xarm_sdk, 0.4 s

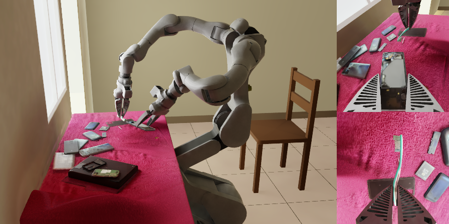R 599 -234 58, 14 -9 -99, 96 26 11, 9. L 480 19 101, 56 -36 -75, -74 -62 -26, 70. Camera 541 1783 808, -10 -93 -34, -99 11 0
right.set_servo_cartesian([599.5, -234.0, 57.9, 173.4, 7.0, 104.2])
right.set_gripper_position(61)
left.set_servo_cartesian([479.9, 19.5, 101.3, -160.7, -37.6, -62.4])
left.set_gripper_position(495)

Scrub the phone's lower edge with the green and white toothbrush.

right.set_servo_cartesian([578.5, -209.6, 65.6, 173.7, 4.6, 87.1])
right.set_gripper_position(0)
left.set_servo_cartesian([480.0, 19.7, 101.3, -160.7, -37.5, -62.4])
left.set_gripper_position(209)
